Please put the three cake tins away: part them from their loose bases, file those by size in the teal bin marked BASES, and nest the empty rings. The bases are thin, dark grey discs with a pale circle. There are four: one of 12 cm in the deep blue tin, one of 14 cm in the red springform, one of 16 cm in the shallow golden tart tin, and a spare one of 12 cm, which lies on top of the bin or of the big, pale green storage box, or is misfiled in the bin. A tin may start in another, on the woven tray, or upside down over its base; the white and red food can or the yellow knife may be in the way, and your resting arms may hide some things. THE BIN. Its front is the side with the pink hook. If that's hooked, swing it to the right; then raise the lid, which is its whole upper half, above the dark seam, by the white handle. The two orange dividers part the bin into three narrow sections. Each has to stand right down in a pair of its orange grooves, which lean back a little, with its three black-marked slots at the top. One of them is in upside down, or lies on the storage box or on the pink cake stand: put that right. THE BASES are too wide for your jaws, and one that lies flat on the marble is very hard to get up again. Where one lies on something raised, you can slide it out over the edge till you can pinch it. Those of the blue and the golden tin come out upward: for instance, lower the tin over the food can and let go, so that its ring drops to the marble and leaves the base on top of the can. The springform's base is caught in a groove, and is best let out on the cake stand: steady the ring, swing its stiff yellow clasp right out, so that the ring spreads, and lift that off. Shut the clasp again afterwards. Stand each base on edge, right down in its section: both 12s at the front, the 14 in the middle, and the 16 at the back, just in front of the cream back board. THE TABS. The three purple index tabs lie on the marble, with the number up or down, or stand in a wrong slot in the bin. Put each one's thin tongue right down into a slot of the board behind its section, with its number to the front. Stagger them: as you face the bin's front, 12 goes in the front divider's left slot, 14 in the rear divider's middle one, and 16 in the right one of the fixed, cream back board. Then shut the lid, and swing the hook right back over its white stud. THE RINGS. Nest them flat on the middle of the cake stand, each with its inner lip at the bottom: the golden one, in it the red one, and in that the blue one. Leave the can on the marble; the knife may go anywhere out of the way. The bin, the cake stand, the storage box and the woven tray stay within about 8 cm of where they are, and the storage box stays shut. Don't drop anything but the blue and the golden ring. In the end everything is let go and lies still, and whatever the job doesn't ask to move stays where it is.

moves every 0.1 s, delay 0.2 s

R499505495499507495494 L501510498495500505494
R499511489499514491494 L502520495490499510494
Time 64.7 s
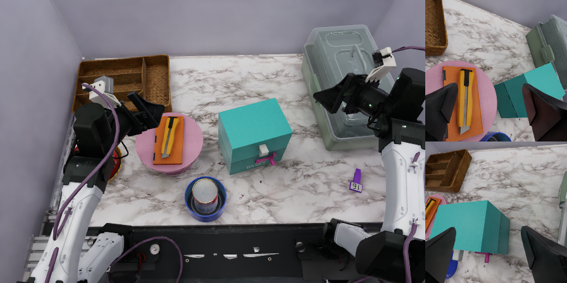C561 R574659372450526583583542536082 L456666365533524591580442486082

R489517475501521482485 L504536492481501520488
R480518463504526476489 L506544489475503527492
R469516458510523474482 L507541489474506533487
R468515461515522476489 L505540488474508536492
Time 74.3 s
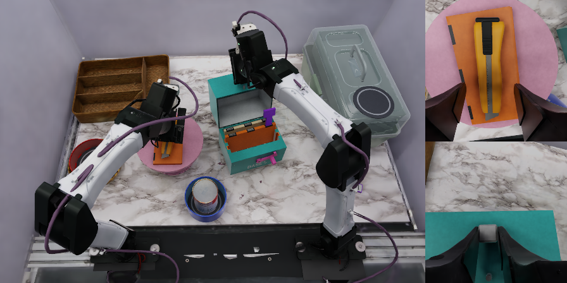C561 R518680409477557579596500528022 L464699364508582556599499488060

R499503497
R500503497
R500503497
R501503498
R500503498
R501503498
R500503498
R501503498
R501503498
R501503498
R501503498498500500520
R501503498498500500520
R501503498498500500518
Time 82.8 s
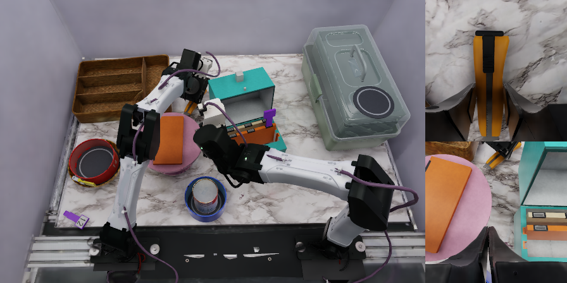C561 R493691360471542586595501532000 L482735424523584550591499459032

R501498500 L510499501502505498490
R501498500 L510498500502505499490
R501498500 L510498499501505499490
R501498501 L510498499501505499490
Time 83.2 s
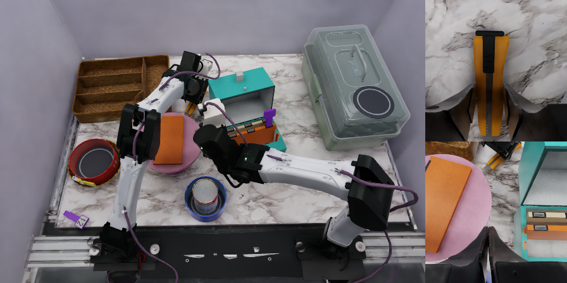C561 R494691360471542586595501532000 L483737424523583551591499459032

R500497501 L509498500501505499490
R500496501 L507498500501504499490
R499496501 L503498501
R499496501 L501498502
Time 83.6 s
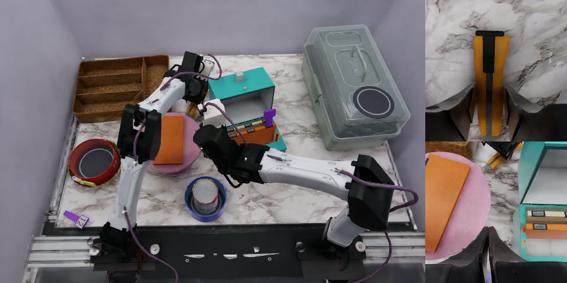C561 R494692359471543586595500532000 L484737424525583550590499457032

R499496501 L500498502
R499496501 L499499502
R499497501 L499499502
R499498500 L499499502
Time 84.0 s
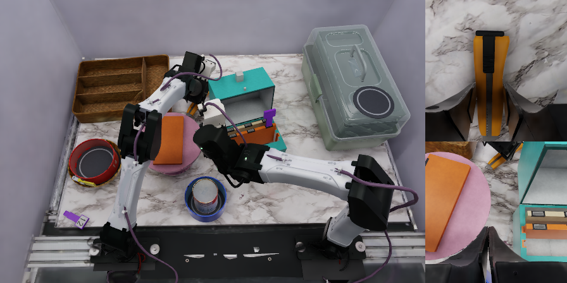C561 R494691360471543586595500532000 L485736424527583550589499455032

hold
hold
L499499501
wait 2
L499499501501499500522
L499499501500499500522
L499499501500499500521
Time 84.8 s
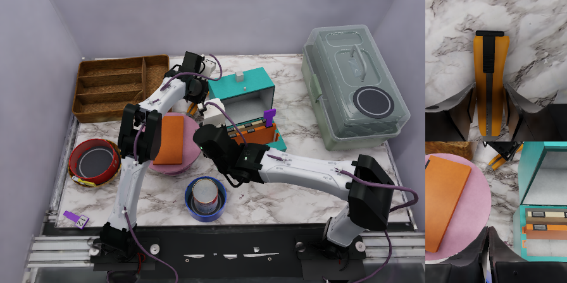C561 R494691360471543586595500532000 L485736424527582550589499455032

hold
hold
hold
hold
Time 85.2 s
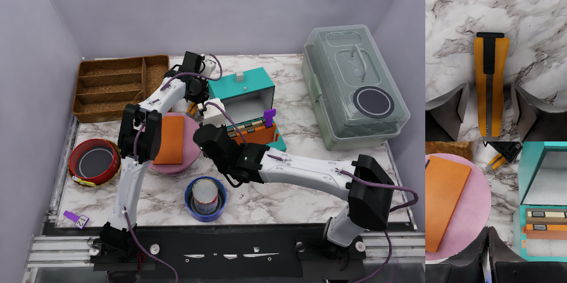C561 R494691360471543586595500532000 L485736424527582551589499455053

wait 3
L499501499
L499502498
L499502498
L499502498
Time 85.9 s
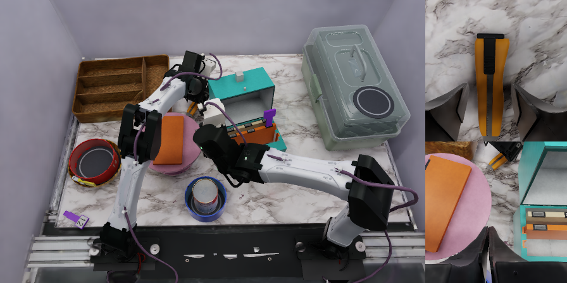C561 R494691360471543586595500532000 L485736424527582551589499455053

hold
hold
R488503498501500502500 L499489498
R476506495502500504500 L499476496
R466515491502499504500 L498465495499500499500
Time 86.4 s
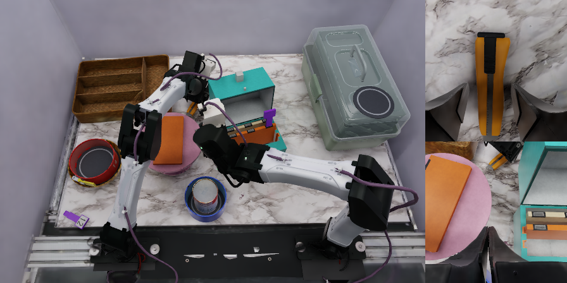C561 R494691360471543586595500532000 L485736424526582550589499455053

R459526488 L499455495500500497500
R466529496500501499500 L490450495500497492500
R474524506500504498500 L482446493499495488500
R485515518501506499500 L465435498500490480500
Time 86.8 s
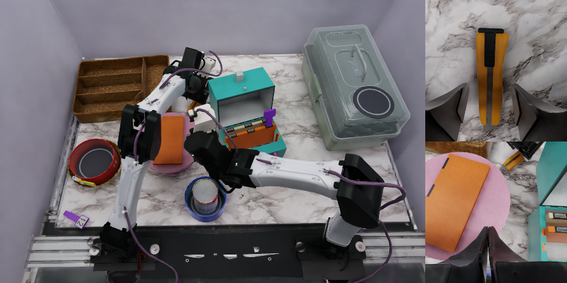C561 R485695356466541585593503536000 L485732423526584548590498456053

R492511523501506499500 L451426503501486475500
R498510519501505498500 L442426502501484471500
R501510514500505498500 L441430499501484469500
R502508509500504498500 L450440488501487469500
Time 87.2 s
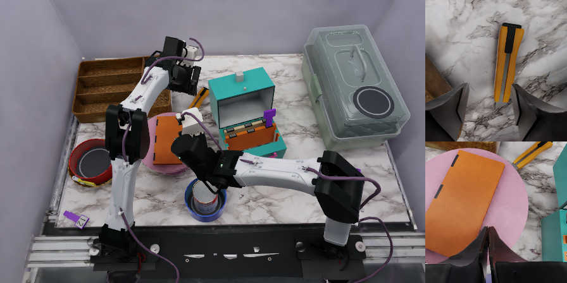C561 R479699359467542585593503535000 L473719424532580551593484467053

R501508505500503498500 L460445482502489469500
R501508505500503498500 L472448474505493471500
R501509505500503497500 L479446471509495472500
R501508504500503498500 L484449461511497471500
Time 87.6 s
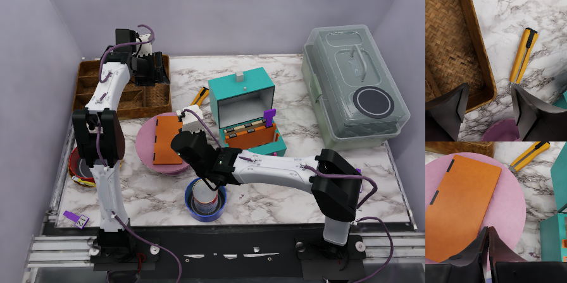C561 R479699360468542585594503534000 L451707422540573556591460488053

R503507503500502498500 L485452453513497470500
R504504502 L483463443513497469500
R503501501 L480472437514496469500
R503501501 L481484435514496471500
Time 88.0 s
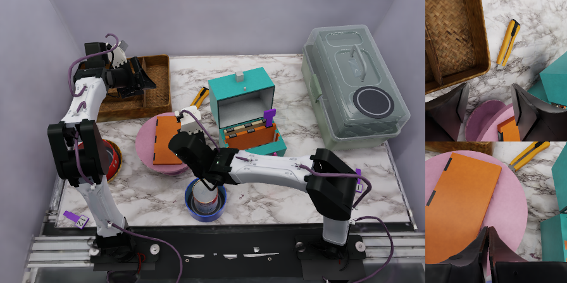C561 R478701361470542585594501533000 L443700409551561561578438496053

R502501499 L483491435514497473500
R501501499 L485496439514497478500
L486498442514496481500
L487500444513495485500
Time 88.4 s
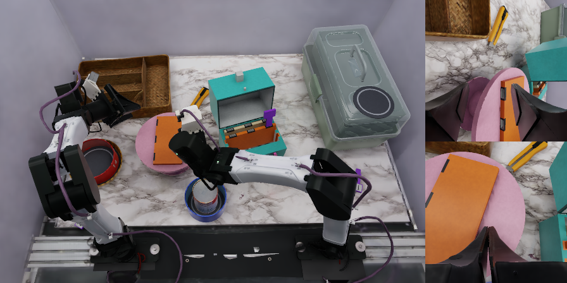C561 R479700362470542586595501532000 L434703387556544570558419504053

L488501445513493488500
L491499456511494493500
L495499465509495496500
L500494481508500499500
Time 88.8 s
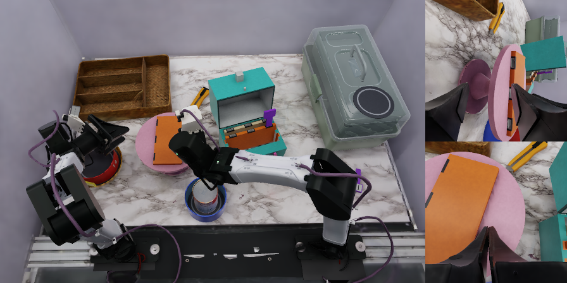C561 R479700362470542586595501532000 L427708369552532579543410508053

L504493489507502500500
L507493493506504500500
L507494494505504500500
L507495494505504500500
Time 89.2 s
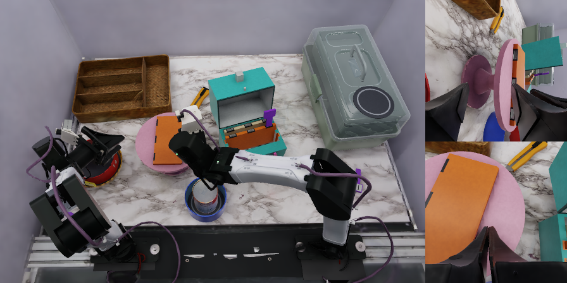C561 R479701362470542586595501532000 L424709364548529583541409508053

L507495494505504500500
L506495494504503500500
L503496496503502500500
L501497498
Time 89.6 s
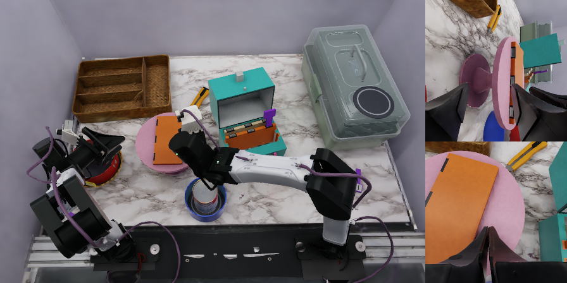C561 R479701362471542586595501532000 L425708363550526583540409505053

hold
hold
L500502500
L500502500
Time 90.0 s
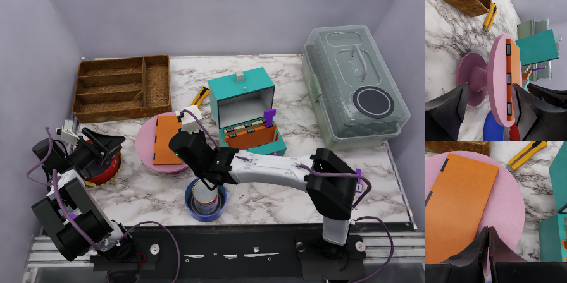C561 R479701362471542586595501532000 L426706363551524583541409502053

L500502500
L500502501
L500502501
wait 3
R497500504
R495500507501500501500 L499501501
R495504509 L499502501
R494508511 L499502500
R492510511 L499501500
R491513511 L499501500
R491515509500499500500
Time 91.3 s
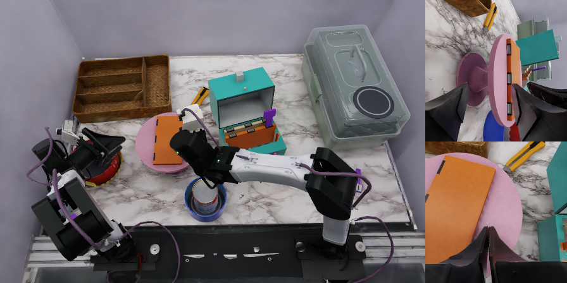C561 R480701363472542586595501531000 L426707363551524583540409502053

R491515509
R492511507
R492508505
R492505504
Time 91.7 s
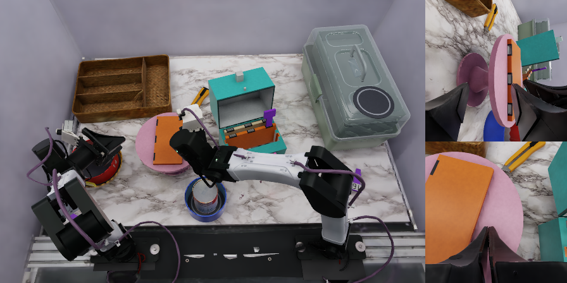C561 R479704365473542586595501530000 L426707363550524583541409502053

R492504503
R493505503
R493505503
R494505503
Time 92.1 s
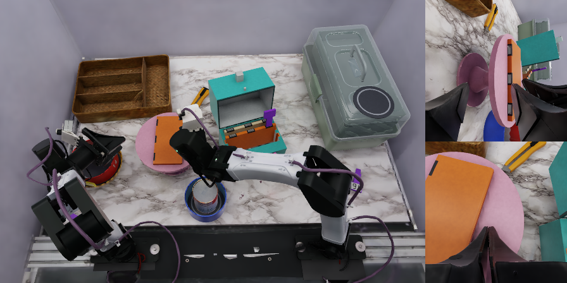C561 R479705366472542586595501530000 L426707363550524583541409502053

R495502502
R497499502
R498497501
R499497501
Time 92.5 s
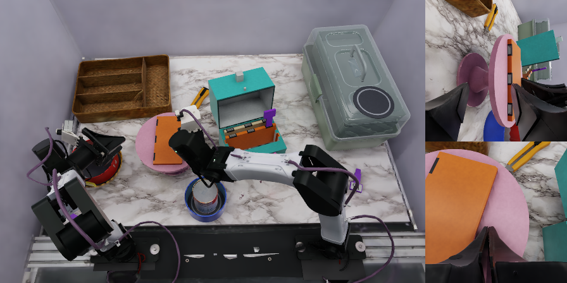C561 R478707366471542586595501531000 L426707363550524583541409502053

R499497501
R499497501
R499497500
R499497500
hold
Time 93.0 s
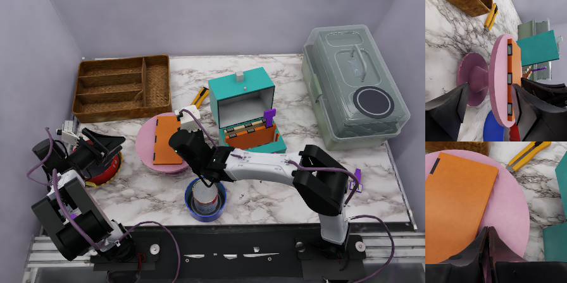C561 R477707366471542586595501532000 L426707362551525583540409503053

hold
hold
hold
hold
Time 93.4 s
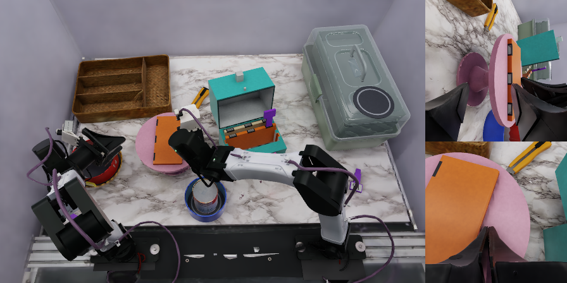C561 R477706366471542586595501532000 L426707362551525583540409503053

R495501499500500499500
R490502499500501498500
R484502499
R483504498499501497500
R482505495499501497500
R481505493499501497500
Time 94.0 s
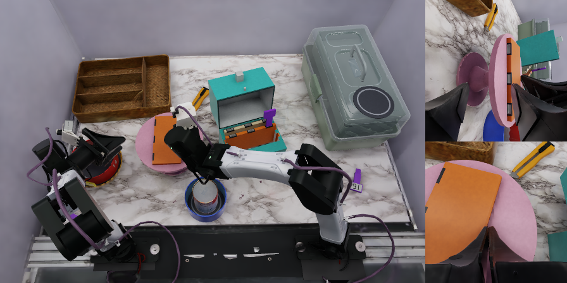C561 R474705368471541586595502531000 L426707362551525583540409503053

R480505491
R481505491
R482506492
R482505492
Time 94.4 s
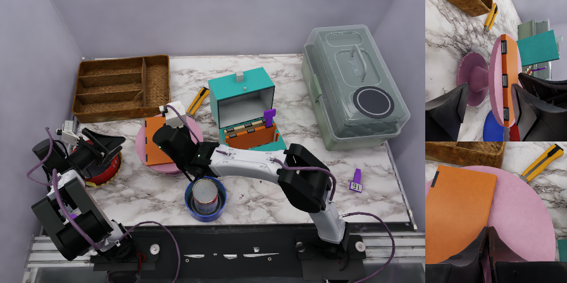C561 R467705369471541586595501532000 L426707362551525583540409503053

R481505492
R481505491
R480504491499501499500
R481504492
